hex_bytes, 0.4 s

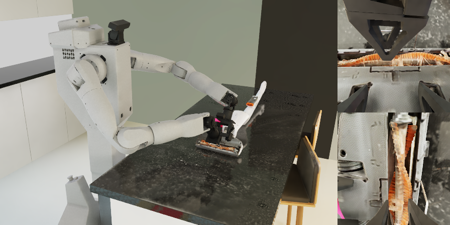R 278 824 1754, 39 80 46, -40 59 -70, 23. L 301 797 1810, -30 82 -49, -85 1 53, 62. Base. Camera 885, 0 34 94, 100 0 0

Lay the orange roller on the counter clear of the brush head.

7E68098727F480B7ECA8B7EB7FC8058008008004F3800800800
